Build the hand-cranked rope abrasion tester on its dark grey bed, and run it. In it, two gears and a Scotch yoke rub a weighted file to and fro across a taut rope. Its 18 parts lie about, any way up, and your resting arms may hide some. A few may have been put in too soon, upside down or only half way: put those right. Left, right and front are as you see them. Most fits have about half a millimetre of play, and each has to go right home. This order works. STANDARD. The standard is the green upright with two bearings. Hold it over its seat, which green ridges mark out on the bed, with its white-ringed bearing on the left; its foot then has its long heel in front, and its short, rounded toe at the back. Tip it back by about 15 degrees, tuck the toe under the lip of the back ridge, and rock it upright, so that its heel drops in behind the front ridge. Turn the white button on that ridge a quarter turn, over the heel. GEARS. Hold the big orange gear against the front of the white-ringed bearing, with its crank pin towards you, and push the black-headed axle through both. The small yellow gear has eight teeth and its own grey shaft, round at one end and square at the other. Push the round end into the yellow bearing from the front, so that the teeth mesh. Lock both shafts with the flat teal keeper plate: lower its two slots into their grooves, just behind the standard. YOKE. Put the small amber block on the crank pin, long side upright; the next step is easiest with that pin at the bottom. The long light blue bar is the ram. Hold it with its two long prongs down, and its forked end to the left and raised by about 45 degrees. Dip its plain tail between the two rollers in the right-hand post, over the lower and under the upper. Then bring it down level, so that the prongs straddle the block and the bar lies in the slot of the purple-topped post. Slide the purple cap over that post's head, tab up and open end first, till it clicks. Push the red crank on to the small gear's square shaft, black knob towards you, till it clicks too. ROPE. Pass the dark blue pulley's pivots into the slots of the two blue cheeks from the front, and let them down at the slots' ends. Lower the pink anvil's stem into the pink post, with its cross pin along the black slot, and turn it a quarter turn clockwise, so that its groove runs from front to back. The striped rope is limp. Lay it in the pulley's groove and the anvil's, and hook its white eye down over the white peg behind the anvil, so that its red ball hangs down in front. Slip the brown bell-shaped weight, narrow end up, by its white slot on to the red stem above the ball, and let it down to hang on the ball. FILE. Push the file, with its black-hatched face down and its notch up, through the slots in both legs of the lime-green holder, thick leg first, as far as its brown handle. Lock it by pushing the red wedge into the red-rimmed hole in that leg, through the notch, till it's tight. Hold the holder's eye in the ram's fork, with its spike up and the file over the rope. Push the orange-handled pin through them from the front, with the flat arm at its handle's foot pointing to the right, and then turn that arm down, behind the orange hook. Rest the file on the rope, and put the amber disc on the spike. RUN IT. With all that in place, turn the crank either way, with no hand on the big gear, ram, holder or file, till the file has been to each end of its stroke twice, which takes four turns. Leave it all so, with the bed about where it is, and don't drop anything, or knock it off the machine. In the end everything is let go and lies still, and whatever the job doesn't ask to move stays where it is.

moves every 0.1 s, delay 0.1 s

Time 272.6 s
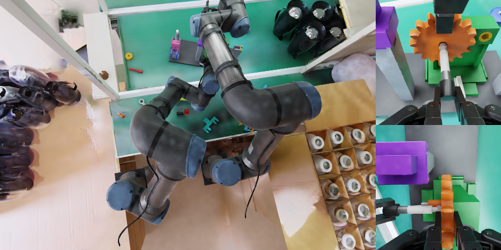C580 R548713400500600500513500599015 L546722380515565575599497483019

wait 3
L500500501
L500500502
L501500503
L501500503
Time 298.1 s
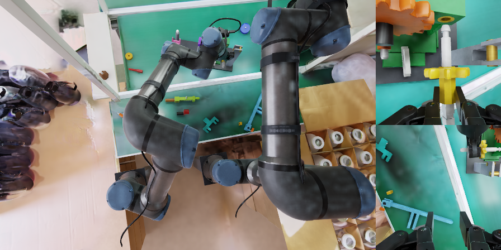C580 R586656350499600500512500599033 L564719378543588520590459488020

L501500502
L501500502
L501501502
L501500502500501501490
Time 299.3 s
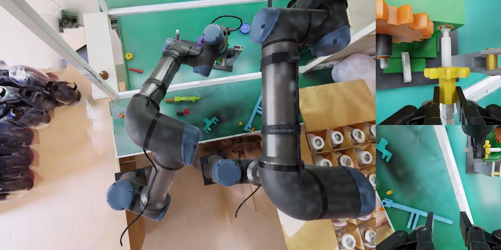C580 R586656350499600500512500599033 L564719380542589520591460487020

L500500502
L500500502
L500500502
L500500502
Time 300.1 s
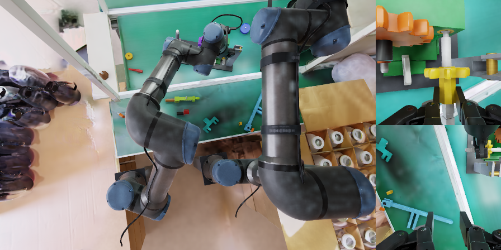C580 R586656350499600500512500599033 L564719381542589520591460487020

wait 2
L500500501
L500500502
L500500503
L500500503
L501500503
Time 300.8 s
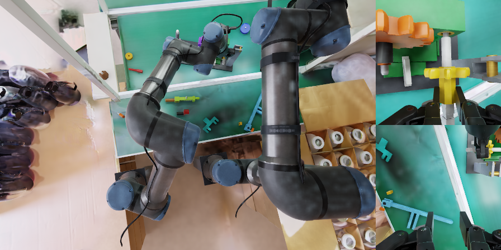C580 R586656350499600500512500599033 L564719382542589520591460487020

L501500502
L501500502
L500500502
L500500503
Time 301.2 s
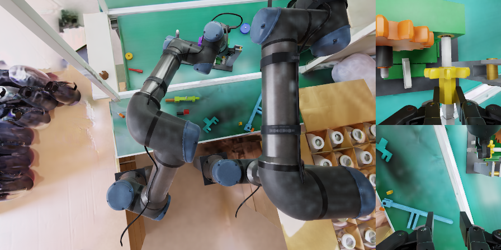C580 R586656350499600500512500599033 L564719383542589520591460487020

L500500503
L501500503
L501500503
L501500503
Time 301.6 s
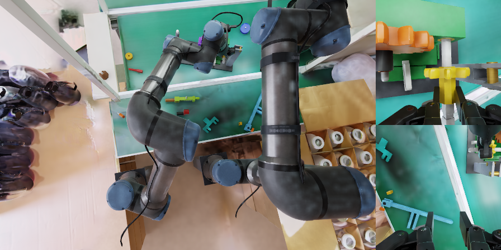C580 R586656350499600500512500599033 L565719384542589520591460487020

L500500502
L500500502
L500500502
L501500503
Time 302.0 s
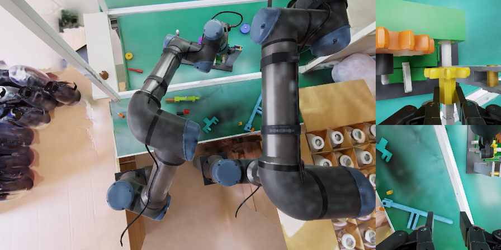C580 R586656350499600500512500599033 L565719385542589520591460487020

L501500503
L501500503
L500500503
L500500503
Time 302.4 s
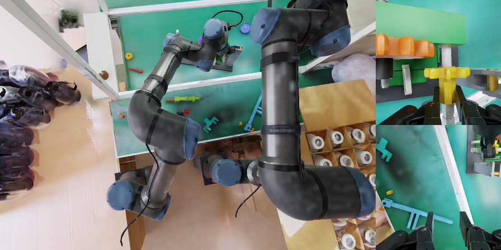C580 R586656350499600500512500599033 L565719386542589520591460487020

L500500502
L501500502
L501500502
L501500503
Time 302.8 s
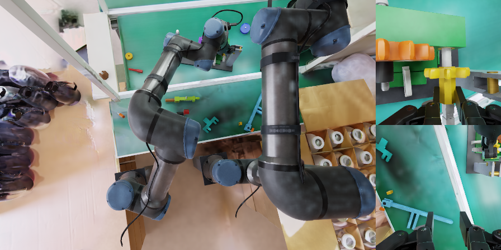C580 R586656350499600500512500599033 L565719387542589520591460487020

L501500502
L501500503
L500500503
L500500503
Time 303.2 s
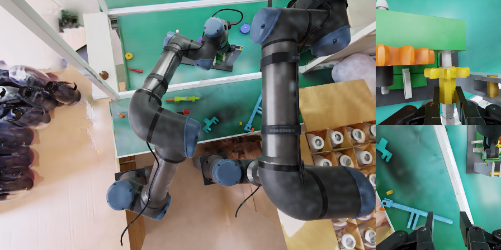C580 R586656350499600500512500599033 L565719388542589520591460487020

L500500502
L501500502
L501500502
L501500503
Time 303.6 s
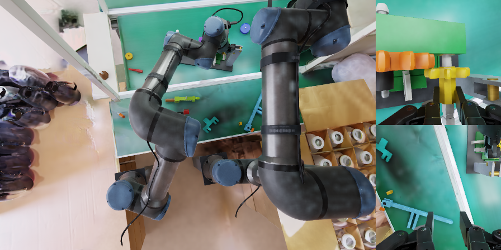C580 R586656350499600500512500599033 L565719389542589520591460487020

L501500503
L501500503
L500500502
L500500502
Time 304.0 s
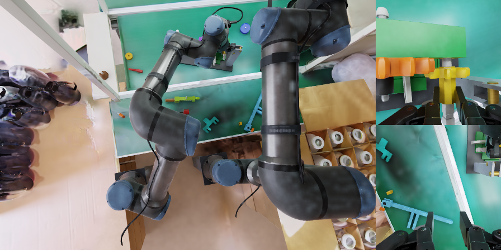C580 R586656350499600500512500599033 L565719390542589520591460487020

L501500502
L501500503
L501500503
L500500502
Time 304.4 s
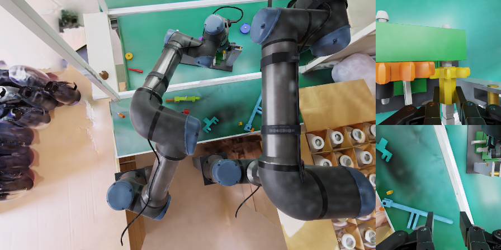C580 R586656350499600500512500599033 L565719391542589520591460487020

L500500502
L501500502
L501500503
L501500503
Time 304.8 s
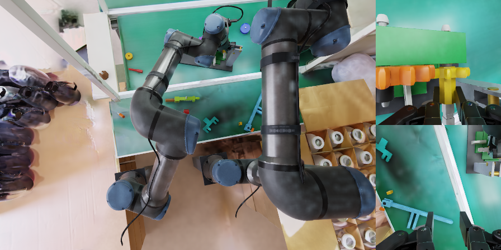C580 R586656350499600500512500599033 L565719392542589520591460487020

hold
L500500501
L500500501
hold
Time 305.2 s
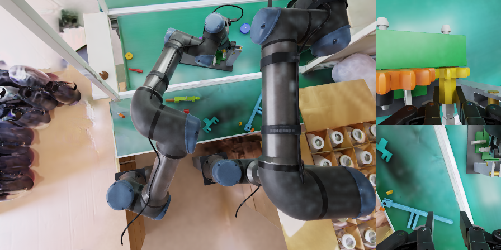C580 R586656350499600500512500599033 L565719392542589520591460487020

hold
hold
hold
L500500501500500500514
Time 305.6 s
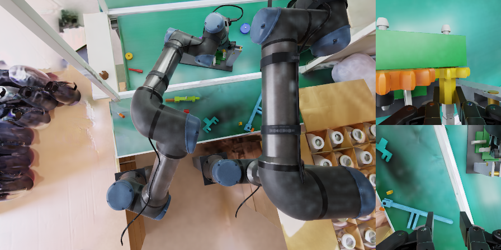C580 R586656350499600500512500599033 L566719392542589520591460487020

L500500501500500500511
L500500500500500500511
L500500500500500500505
hold
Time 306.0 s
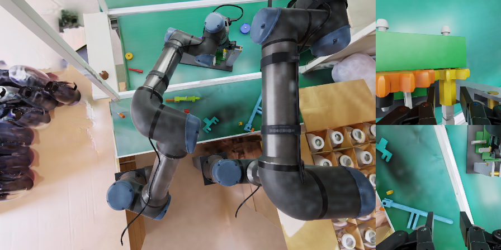C580 R586656350499600500512500599033 L566719393542589520591460487031

hold
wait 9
R508500501 L497493498
R515500503 L494486497
R534500507 L487473491501502500500
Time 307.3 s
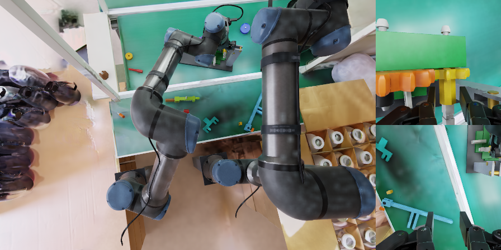C580 R589656350499600500512500599033 L565718392542589519591460487031

R546500509 L483465486501504499500
R552500510 L482470474504513497500
R546500509 L484480466507520496500
R533501506 L483494452511531494500
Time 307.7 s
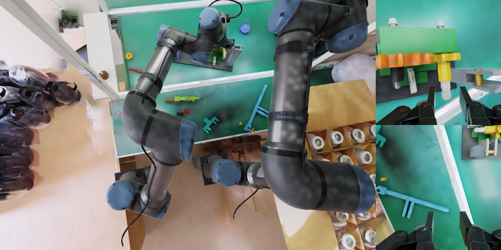C580 R605656354499600500512500599033 L559708384547587517587459473031

R522501504 L482498445513537492500
R509500502 L480509438514542491500
R504499501 L480515438514542490500
L480522437514542491507
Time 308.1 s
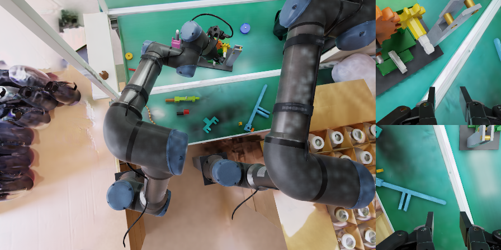C580 R610656355499600500512500599033 L552711363561579504558459429031

L480523437514542491507
L480525437515542491510
L479525437514542490500
L479525437514542490507
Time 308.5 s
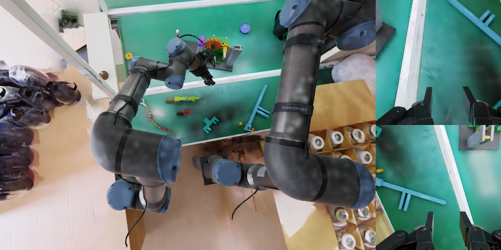C580 R610656355499600500512500599033 L546719343566574486515469406040

L479525436514542491500
L479525439514541491507
L479524442513539492500
L483520452511532493505
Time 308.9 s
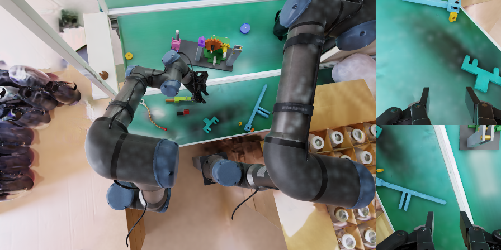C580 R610656355499600500512500599033 L538729318560570462456489411048

L486516459509526494500
L492511473506518496500
L494507481504512498500
L498503491502505499500
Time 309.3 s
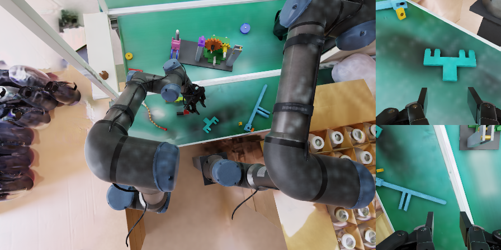C580 R610656355499600500512500599033 L534734308553571454435499424050

L499501495
hold
hold
hold
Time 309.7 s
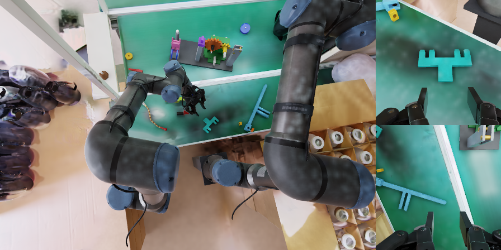C580 R610656355499600500512500599033 L534734306553571453433500426050

L504504496
L508509492
L516520485500501501500
L520527480
L520527480
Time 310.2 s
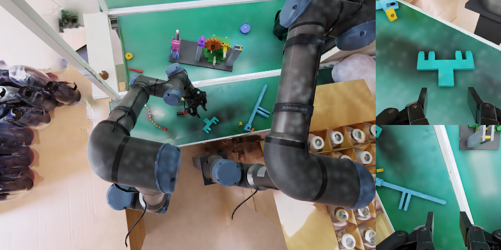C580 R610656355499600500512500599033 L538740302552572453432500426050

L515521484
L510514490
L506510493
L503505497
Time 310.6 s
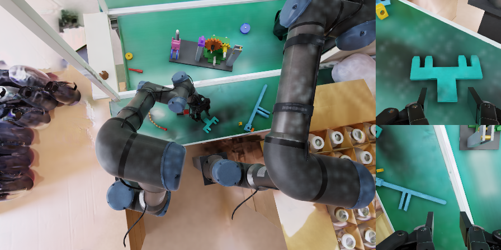C580 R610656355499600500512500599033 L543746298552572453433500426050

L501503498
L501502499499500500460
L501501499499500500460
L501501499499500500460
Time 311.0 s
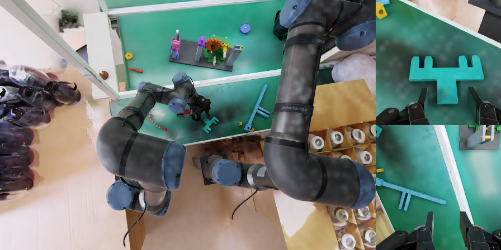C580 R610656355499600500512500599033 L543746298552571453433500426034

L500500500500501500467
L500500500500500500476
L500501500500500500476
L500501499500500500476
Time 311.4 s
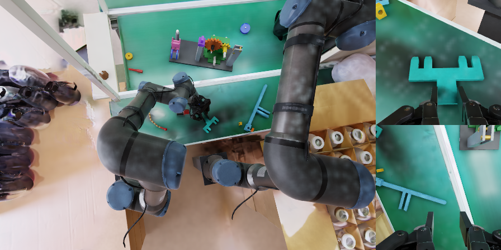C580 R610656355499600500512500599033 L543746298552571453433500426025

hold
hold
hold
hold
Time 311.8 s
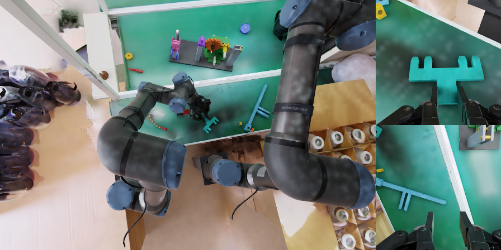C580 R610656355499600500512500599033 L543746298552571452432500427025

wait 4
R500501501 L500493500
L500486500
L501471505502500501490
L501461509504501501490
L502458526511503504490
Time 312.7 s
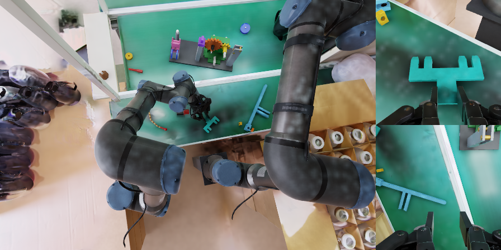C580 R610656355499600500512500599033 L543738299551572453432500427025

L503463540516505506490
L505464558523507508490
L506462565525508509490
L507460570527509510490
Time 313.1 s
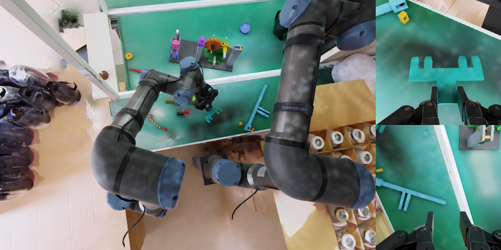C580 R611656355499600500512500599033 L544725317540586469426511434025

L507460570527508510490
L506462570527509510490
L506461570527509510490
L506461570527509510490
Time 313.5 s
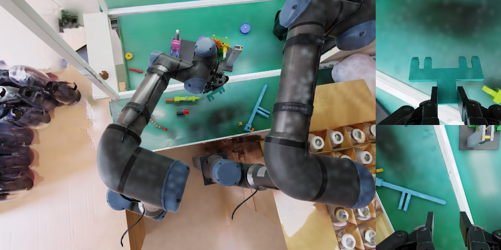C580 R611657355499600500512500599033 L546713339528596493418520446025

L506461570527508510490
L506461570527508510490
L507461570527509510490
L507460570527509510490
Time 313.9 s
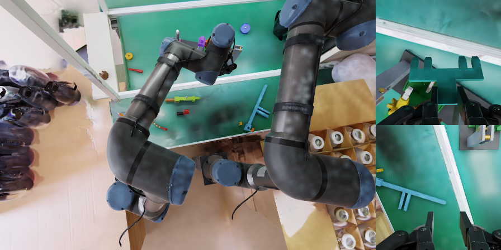C580 R611657355499600500512500599033 L548697368514595528409524465025

L507460570527509510490
L506462568526508510490
L507464566525509510490
L508477558522510510490
